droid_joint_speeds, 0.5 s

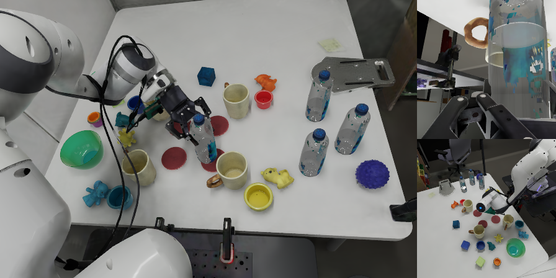R joints 43 51 -35 -102 -5 100 141, 461 -29 175, -56 -60 -57, 76 -65 -5, 62. Camera 16 -196 856, 53 18 -83, 8 -98 -17

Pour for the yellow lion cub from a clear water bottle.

[-0.01, 0.08, 0.01, 0.03, 0.04, 0.04, 0.01, 0.74]
